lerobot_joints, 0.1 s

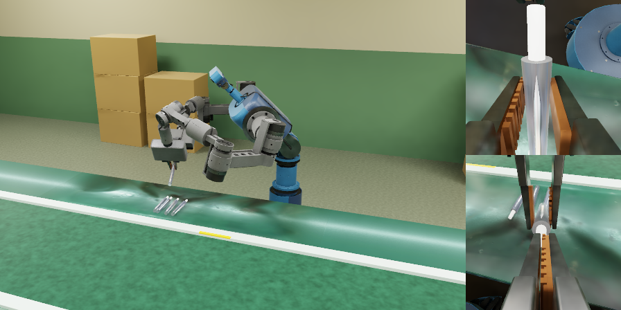R joints -135 -88 69 -70 32 -23, 531 143 138, 16 85 -50, 98 -19 -1, 0. L joints -62 50 -87 -125 81 51, 538 196 116, -8 -49 -87, -98 18 -1, 14. Base. Camera 418 1985 818, -7 -94 -34, -100 8 0
{"right_j1.pos": -134.8, "right_j2.pos": -88.0, "right_j3.pos": 68.9, "right_j4.pos": -69.9, "right_j5.pos": 32.2, "right_j6.pos": -23.5, "right_grip.pos": 0, "left_j1.pos": -61.6, "left_j2.pos": 50.2, "left_j3.pos": -87.2, "left_j4.pos": -124.8, "left_j5.pos": 81.4, "left_j6.pos": 51.3, "left_grip.pos": 21, "forward.pos": 0.0, "left.pos": 0.0, "turn_left.pos": 0.0}

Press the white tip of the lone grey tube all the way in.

{"right_j1.pos": -135.0, "right_j2.pos": -88.6, "right_j3.pos": 68.3, "right_j4.pos": -70.0, "right_j5.pos": 32.1, "right_j6.pos": -23.7, "right_grip.pos": 0, "left_j1.pos": -61.6, "left_j2.pos": 50.2, "left_j3.pos": -87.2, "left_j4.pos": -124.8, "left_j5.pos": 81.4, "left_j6.pos": 51.3, "left_grip.pos": 0, "forward.pos": 0.0, "left.pos": 0.0, "turn_left.pos": 0.0}
